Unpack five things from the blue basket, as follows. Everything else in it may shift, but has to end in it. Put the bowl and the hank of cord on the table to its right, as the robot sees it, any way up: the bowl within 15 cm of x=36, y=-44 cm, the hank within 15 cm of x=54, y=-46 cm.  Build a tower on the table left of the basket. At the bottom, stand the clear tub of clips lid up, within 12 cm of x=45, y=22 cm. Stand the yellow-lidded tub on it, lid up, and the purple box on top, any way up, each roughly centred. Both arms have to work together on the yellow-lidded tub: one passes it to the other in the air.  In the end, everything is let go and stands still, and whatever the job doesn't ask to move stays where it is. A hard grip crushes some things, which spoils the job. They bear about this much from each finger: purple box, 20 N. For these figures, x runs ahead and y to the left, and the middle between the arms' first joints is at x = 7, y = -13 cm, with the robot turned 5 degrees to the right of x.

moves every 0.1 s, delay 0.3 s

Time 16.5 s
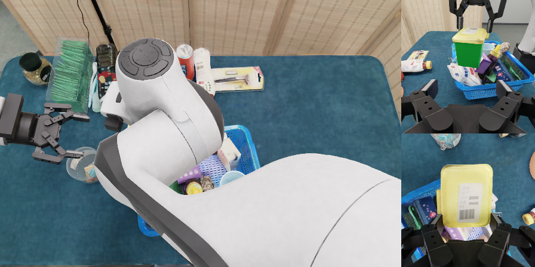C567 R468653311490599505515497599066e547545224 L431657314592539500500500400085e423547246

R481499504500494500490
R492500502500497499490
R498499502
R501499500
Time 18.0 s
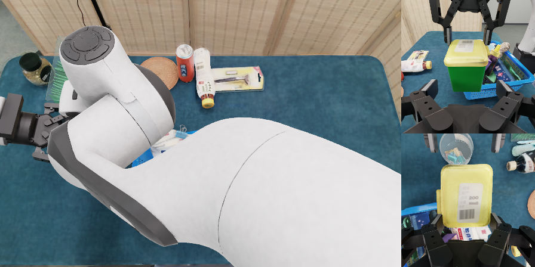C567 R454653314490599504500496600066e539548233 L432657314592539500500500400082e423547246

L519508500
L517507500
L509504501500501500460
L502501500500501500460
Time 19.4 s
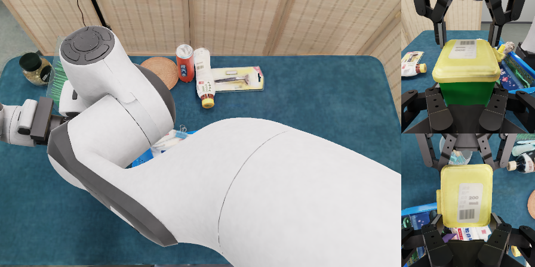C567 R454653314490599504500496600066e540548232 L444663315592540499499500400057e426547246

R518484495499504500475 L489504498
R523491489498508499475 L479508497
R533503478497514497478 L458514493
R541506471497520495487 L447517491499501498490
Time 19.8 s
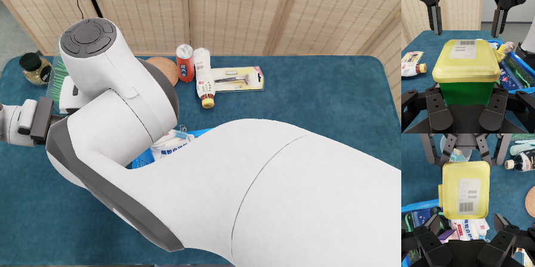C567 R458648314490599503503497600077e542547229 L443663314591540499499500400057e425548248

R549508465496523495500 L441520490
R552508464496525494500 L444520492
R553509464496526494500 L463522495
R552508464496525494500 L477523497
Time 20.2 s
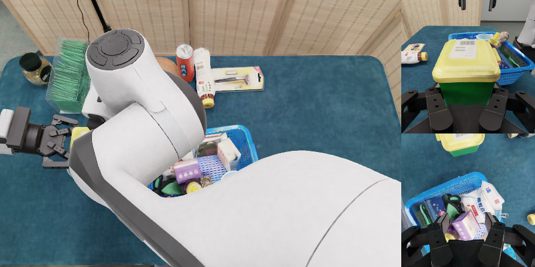C567 R475649302497600500530501595054e550544218 L422671311592539499499500400057e420553257

R549510464496525495500 L493523499
R548512465495525495500 L499520501
R536522472496524495500 L501509502
R526529479496522495500
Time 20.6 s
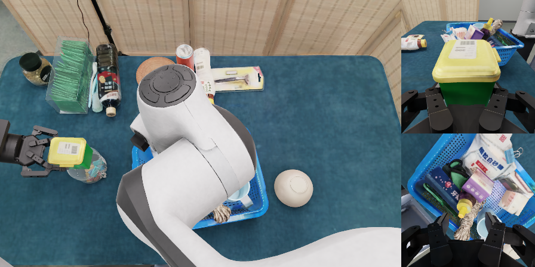C567 R498653287505600492565503576054e559542205 L411681309592539498498499400057e413561267

R511536488497518496500 L499498501
R504537493498516496500
R499528497499511498500
R500519497499507499500
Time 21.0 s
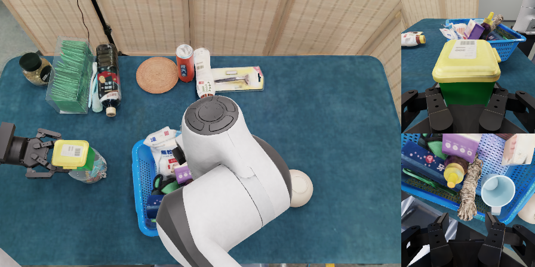C567 R510664276508598483586502551054e562542200 L411683309592539498498500400057e413563269

R500506500500504500500
R500502501
R498501501
hold
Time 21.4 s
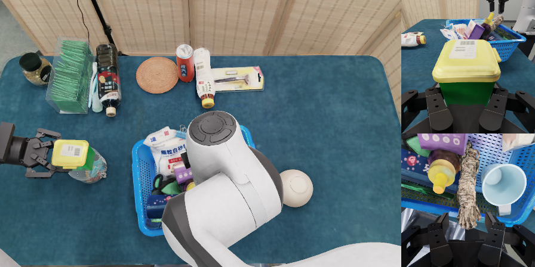C567 R511673275508598481592500540054e558542205 L411683309592539498498499400057e412563269

hold
hold
hold
hold
hold
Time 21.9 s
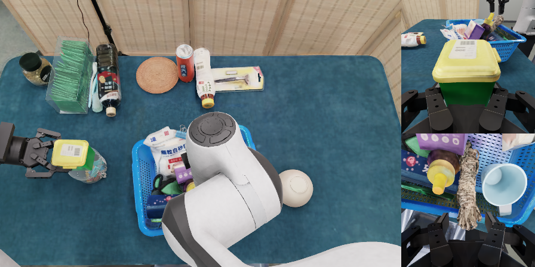C567 R510673275508598481592500540054e558542206 L411683309592539498498499400057e412563269

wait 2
R501510499 L500503500
R501520497 L500507500
R501526496 L500510500
R501523496 L500511501
R501516497 L500506502
R501514497 L499502502
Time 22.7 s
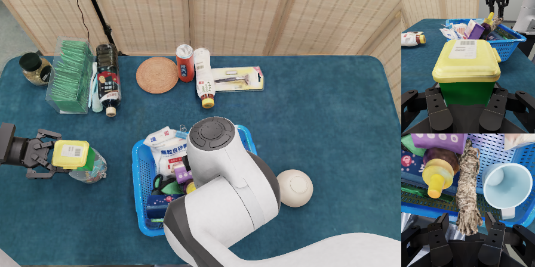C567 R511680274508598481592500540054e556542209 L411685308592539498498499400057e412564270

R500508499500500499460 L499500502501499499519
R500502500499500499460 L499500501500499499519
R502500501500500499460 L500501501500500500519
R503501500500500500460 L500502501500500500512
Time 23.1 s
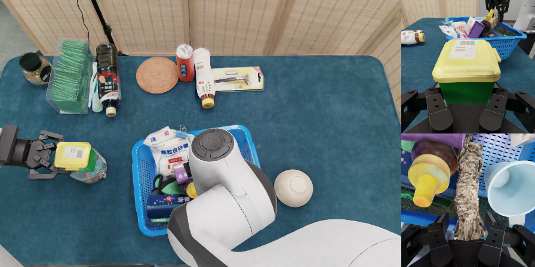C567 R510685273508598481592500540052e554542213 L411686309592539498498499400057e412565271

R504503499500500500466
R504502499500500500475
R503501499500500499475
R503501499500500499475
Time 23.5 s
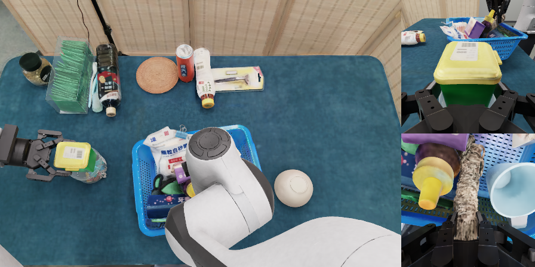C567 R510685273508598481592500540025e553542214 L411686309592538498499499400076e411565271

R503501499
R502501498
R502501498
R502501499
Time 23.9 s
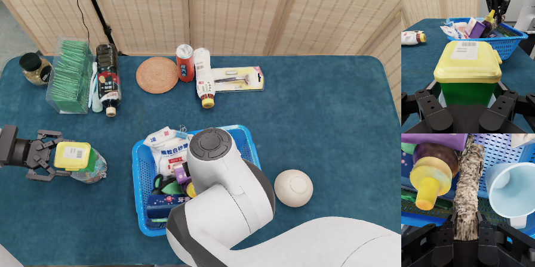C567 R510685273508598481592500539025e554542213 L411686309592538499499499400076e411565271

R503491497 L490496500
R503481495 L481492500
R503463492500501500490 L468486500
R500454493501503500490 L463484500
R497453495504510498490 L473480500497499502509
R494456497506516497490 L486478499494498504509
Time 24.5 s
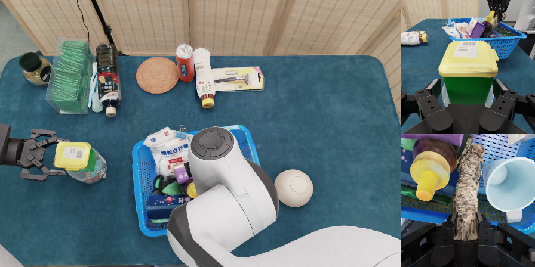C567 R512678272509598481592499539025e557542207 L404683309592538499499500400076e410565270

R500468504507518497490 L506466498489495508506
R509477510506518497490 L514458498484491512500
R523494523507520496490 L525453496482488515500
R531502530508522495490 L531456494481487516500
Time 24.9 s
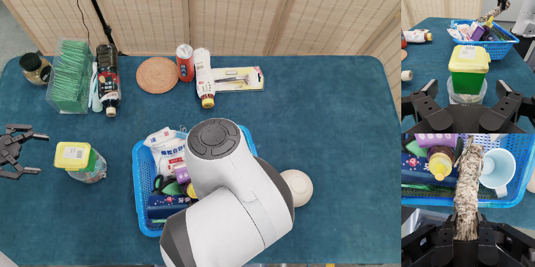C567 R511661270509599486598494519025e563544192 L397674309590543499504490401085e411560262

R537507537509523495490 L541472493481485515500
R538508539509524495490 L548485493481483515500
R538508541509524494490 L557501491482482516500
R538508542509524494490 L561506492484482517500
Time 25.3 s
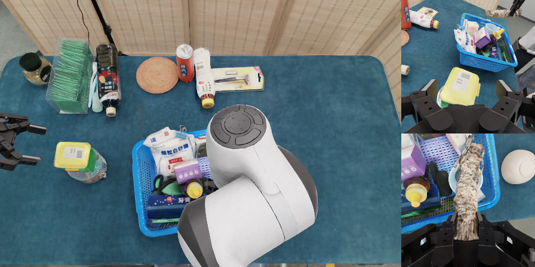C567 R524661281512599493598487485025e561544190 L409655308579561501528466410085e422546235

R538508544509524495490 L562509492485480517500
R539508545509524495490 L561509492485480516500
R539508545509524494490 L561508492486479516500
R538509546510524494490 L561507494488478516500
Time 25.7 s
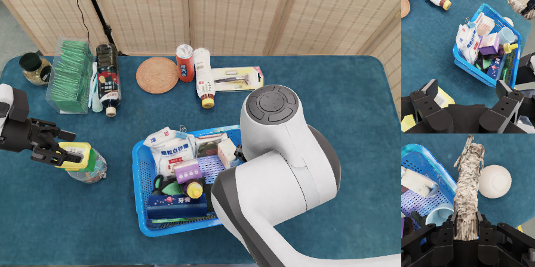C567 R541665298518598500584485448025e557543200 L434657305563578503559455433085e429543208

R534518543510524494490 L561507494490477516500
R532527540509524494490 L561506494491476515500
R525541535509524495490 L559507494492476515500
R521547534509524495490 L558507494492476516500
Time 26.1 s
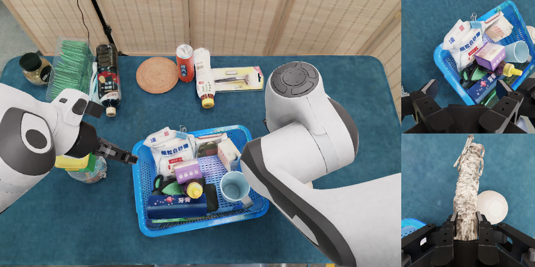C567 R558671316526596504557488419025e557543219 L460660301543590503585460466085e436545196

R518548529508521495490 L547513497494478514500
R515543527508519495490 L538519500495480514500
R509533520506512496490 L518527502497483511500
R505528512504506497490 L507530504498486509500
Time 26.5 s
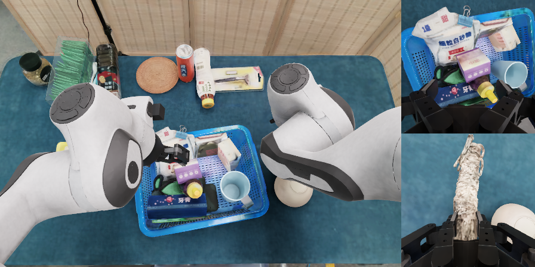C567 R568691328534594503524495403025e562550242 L484663297522597503597478503085e443546196

R501519507503503499490 L498524504500490507500
R500514506 L500518503500493506500
R499505504 L501506503501496503500
R499500504 L500501502
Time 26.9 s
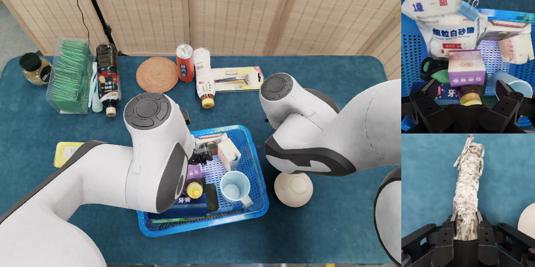C567 R571704332539592504512499401025e564557256 L489675297509600501597491524085e449544206

R499497504501500500530 L499499502
R500497504501500500530
R500497503501500500530
R499497503501500500522
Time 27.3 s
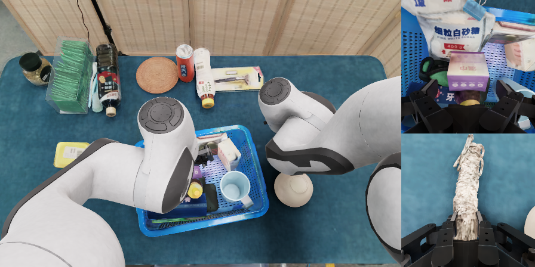C567 R571706332538592504512499401025e564559259 L490677297506600501596494527085e450544210

R499498502500500500514
R499499501500500500506
hold
hold
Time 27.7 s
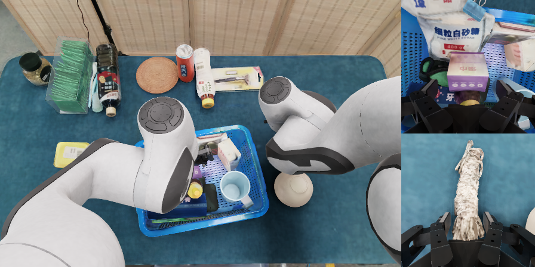C567 R571706333538592505512500401055e564559258 L490676298506600502596493527085e450544210

hold
R495489499 L501509501500501500492
R491477499 L502517502500501500492
R490458495 L503523502499501500495
R493449491 L502521503
R503447487 L502516502
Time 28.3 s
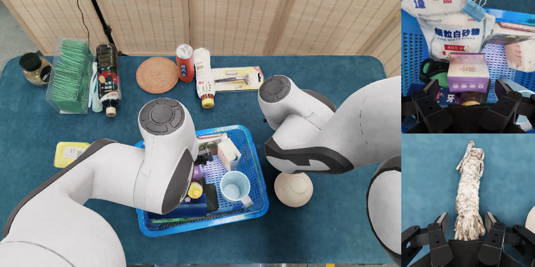C567 R569702334538592505512500401055e563556254 L490679298506600502596494526077e450544214

R511450485 L502514501
R511466488 L501508500500500500487
R506478492 L501502501500500500487
R500493497 L501499501500500500490
